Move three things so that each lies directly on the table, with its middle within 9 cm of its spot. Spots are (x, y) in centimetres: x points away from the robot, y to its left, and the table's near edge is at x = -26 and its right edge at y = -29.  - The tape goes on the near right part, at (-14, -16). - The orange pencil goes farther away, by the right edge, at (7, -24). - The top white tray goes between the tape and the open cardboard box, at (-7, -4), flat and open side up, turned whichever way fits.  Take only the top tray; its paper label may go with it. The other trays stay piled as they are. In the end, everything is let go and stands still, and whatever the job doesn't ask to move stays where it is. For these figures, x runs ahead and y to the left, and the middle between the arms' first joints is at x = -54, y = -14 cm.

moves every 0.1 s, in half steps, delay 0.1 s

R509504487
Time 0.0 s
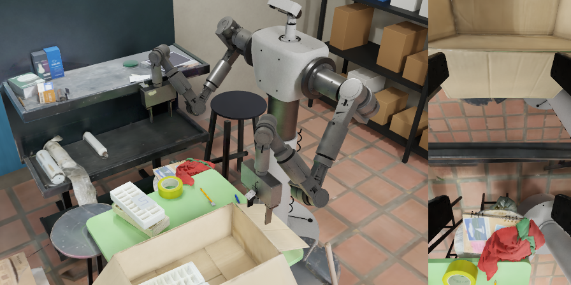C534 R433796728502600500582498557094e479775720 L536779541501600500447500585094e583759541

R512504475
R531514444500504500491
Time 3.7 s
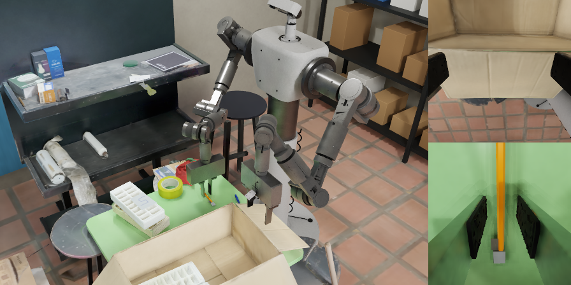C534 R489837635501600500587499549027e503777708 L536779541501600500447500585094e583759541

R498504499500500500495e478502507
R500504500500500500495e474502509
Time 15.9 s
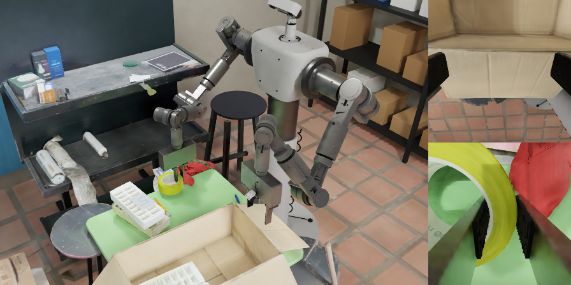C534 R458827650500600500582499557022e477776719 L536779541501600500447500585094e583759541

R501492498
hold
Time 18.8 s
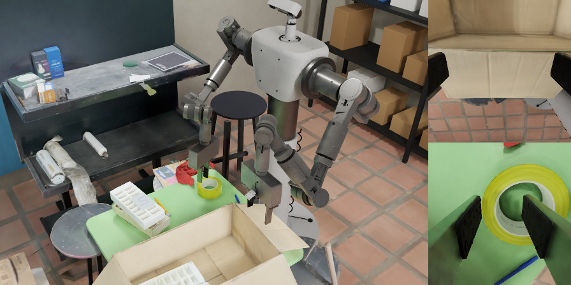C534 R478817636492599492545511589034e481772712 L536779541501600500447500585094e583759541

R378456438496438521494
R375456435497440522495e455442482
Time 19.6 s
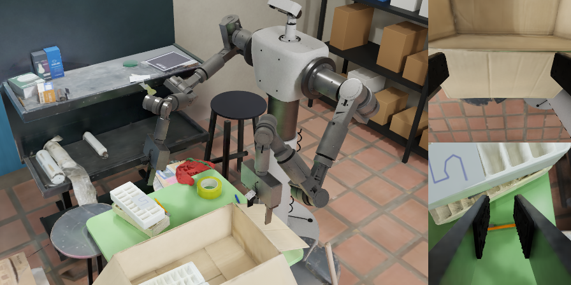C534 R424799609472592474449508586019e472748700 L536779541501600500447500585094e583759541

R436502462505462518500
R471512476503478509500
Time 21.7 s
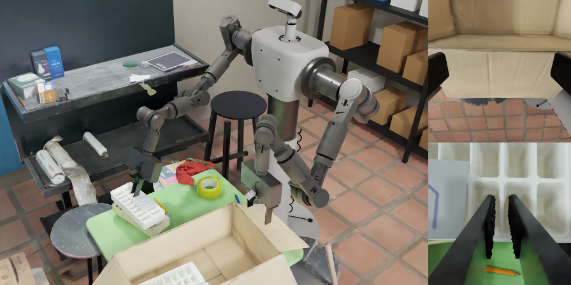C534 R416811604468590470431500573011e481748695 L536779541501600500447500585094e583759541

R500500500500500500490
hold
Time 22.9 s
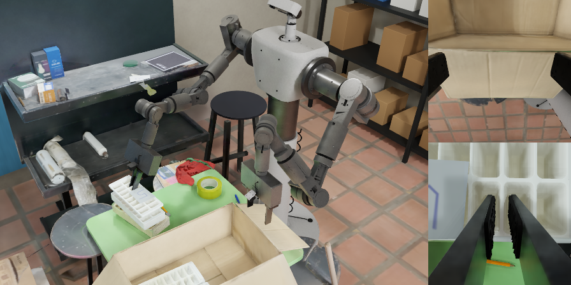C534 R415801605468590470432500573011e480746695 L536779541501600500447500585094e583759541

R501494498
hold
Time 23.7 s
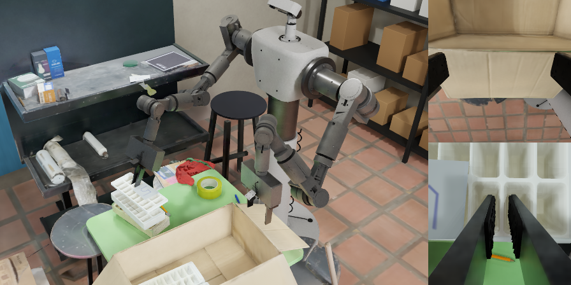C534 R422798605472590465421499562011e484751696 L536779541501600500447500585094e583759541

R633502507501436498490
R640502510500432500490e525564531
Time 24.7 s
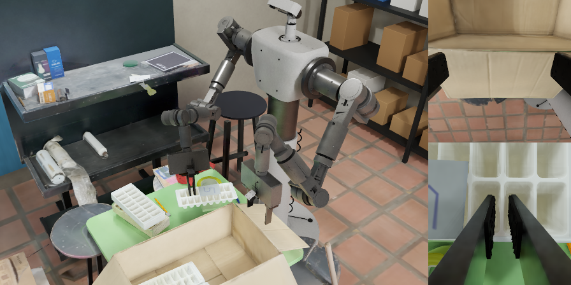C534 R475819609511590457403500476011e496776709 L536779541501600500447500585094e583759541

R502580501
R502562501e488512518
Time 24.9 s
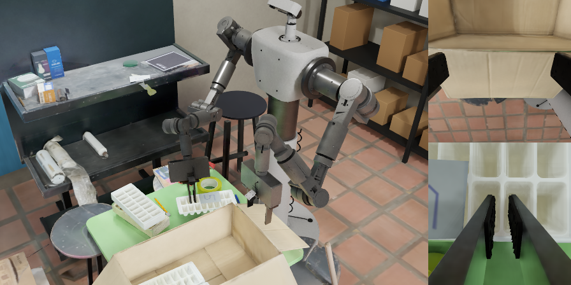C534 R476829609511590457403500476011e496778712 L536779541501600500447500585094e583759541

R502542501e480508515
R496528502
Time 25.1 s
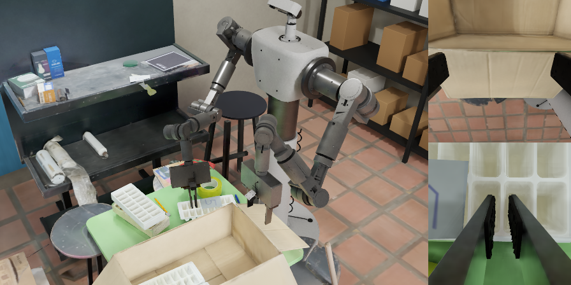C534 R476834609511590457403500476011e495779714 L536779541501600500447500585094e583759541

R499514502500500500514
R500506500500500500507
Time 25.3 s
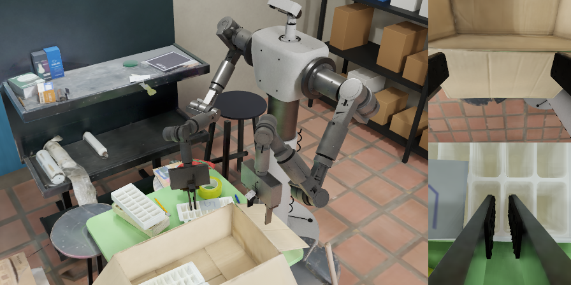C534 R475835609511589457403500476018e494780714 L536779541501600500447500585094e583759541

hold
Re486498503
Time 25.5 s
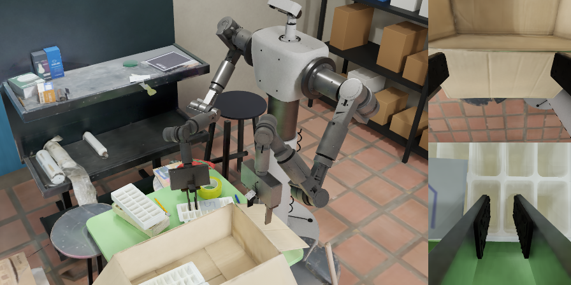C534 R475835609511590457403500476019e494780714 L536779541501600500447500585094e583759541

Re486498503
hold
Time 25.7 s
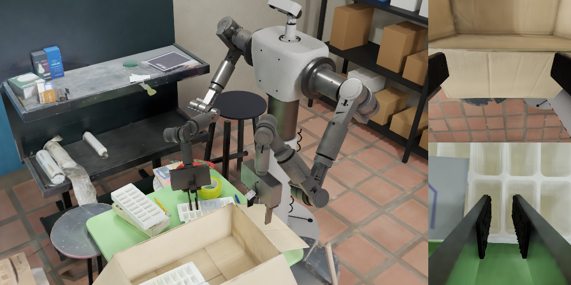C534 R476836609511590457403501476018e494780715 L536779541501600500447500585094e583759541

hold
hold
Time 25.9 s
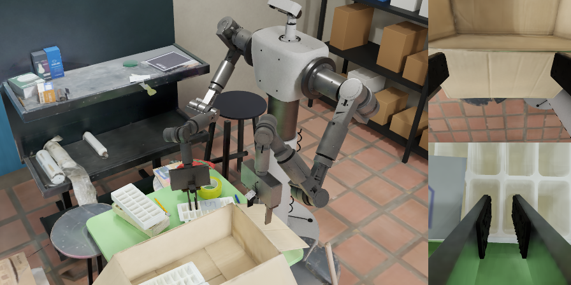C534 R476836609511590457403500476018e493780715 L536779541501600500447500585094e583759541

hold
hold
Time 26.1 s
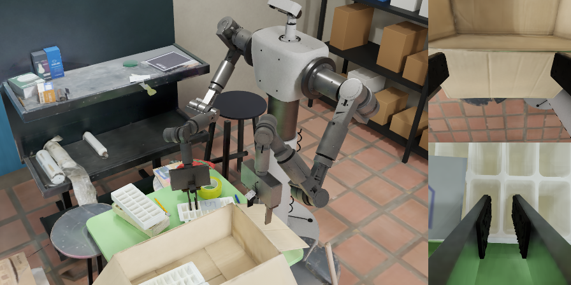C534 R476836609511590457403500475018e493780715 L536779541501600500447500585094e583759541

hold
R500482500
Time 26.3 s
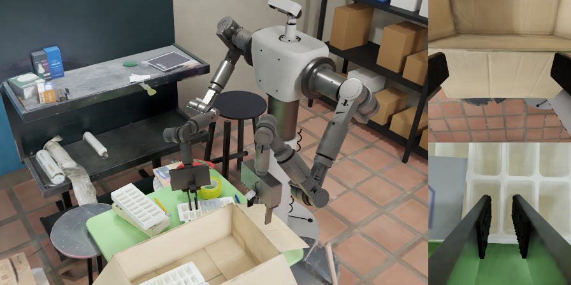C534 R476836609511590457403500475018e493780715 L536779541501600500447500585094e583759541

R500464500
R500442500500500500515
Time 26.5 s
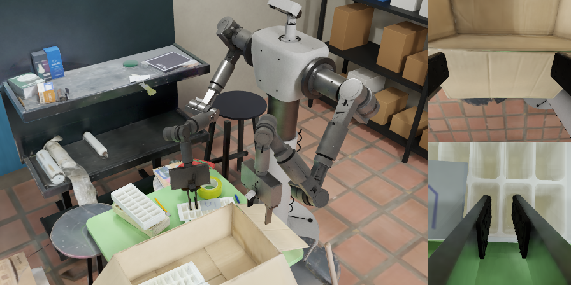C534 R475832609511590457403500476018e492779714 L536779541501600500447500585094e583759541

R500424500500500500515
R500404500500500500540e463470483
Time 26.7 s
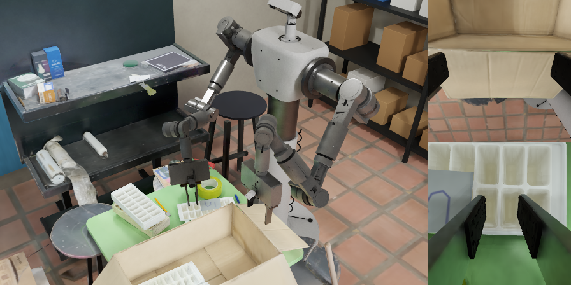C534 R475824609511590457403500476033e490777713 L536779541501600500447500585094e583759541

R500388500500498500540e460460478
R496416499502498501540
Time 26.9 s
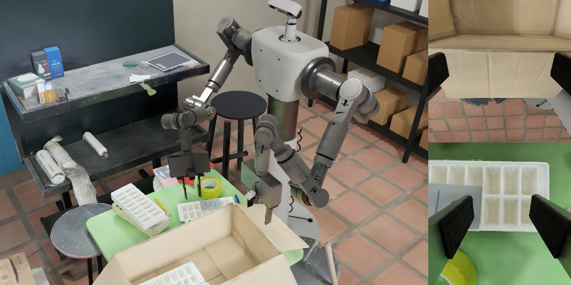C534 R476812609511590457403500475072e487774711 L536779541501600500447500585094e583759541

R498448499500500500522
R500476500500500500507
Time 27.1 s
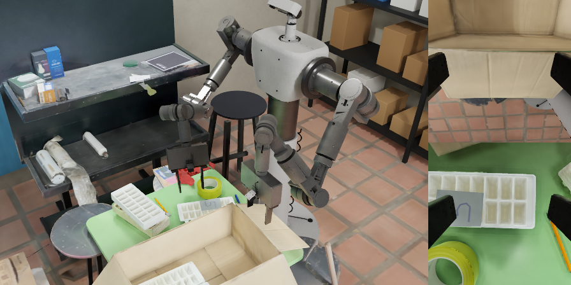C534 R474807609511590458403500476093e485771709 L536779541501600500447500585094e583759541

R500492500
hold
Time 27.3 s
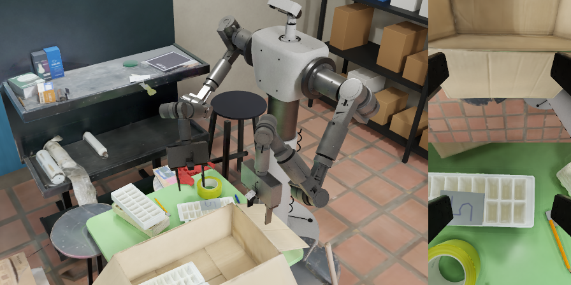C534 R474806609511590458403500475093e485771709 L536779541501600500447500585094e583759541

hold
hold
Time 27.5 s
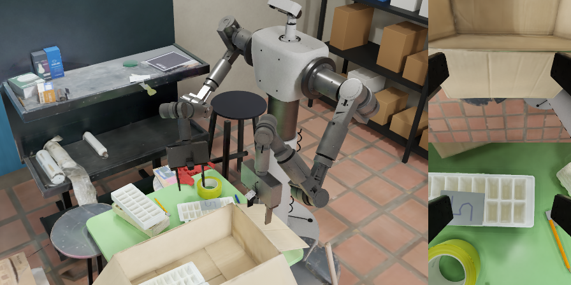C534 R474806609511590458403500475093e485771709 L536779541501600500447500585094e583759541

hold
hold
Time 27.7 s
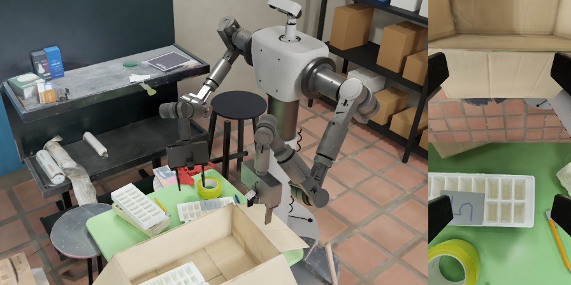C534 R474806609511590458403500476093e485771709 L536779541501600500447500585094e583759541

hold
hold
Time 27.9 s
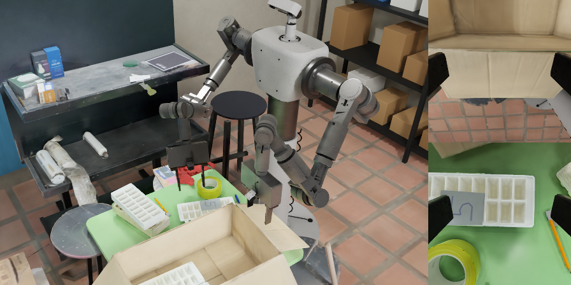C534 R474806609511590458403500476093e485771709 L536779541501600500447500585094e583759541

hold
hold
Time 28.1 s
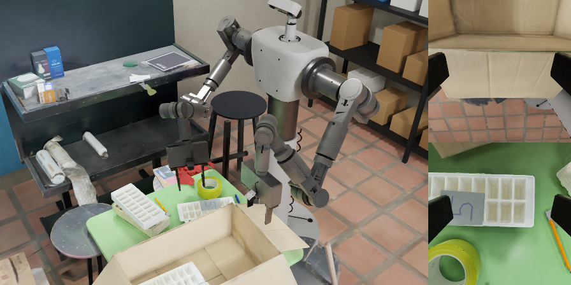C534 R474806609511590458403500476093e485771709 L536779541501600500447500585094e583759541

hold
hold
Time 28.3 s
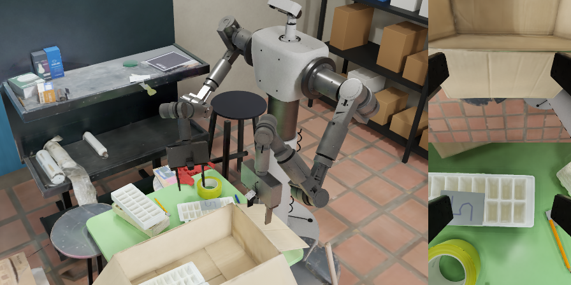C534 R474806609511590458403500476093e485771709 L536779541501600500447500585094e583759541

hold
hold
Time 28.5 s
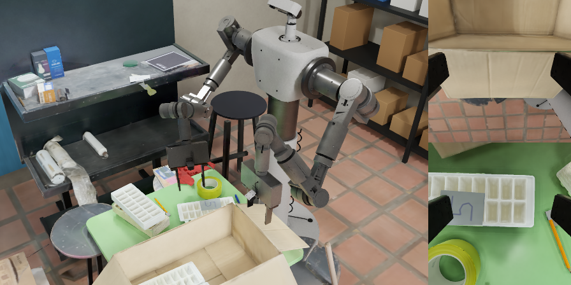C534 R474806609511590458403500476093e485771709 L536779541501600500447500585094e583759541

done
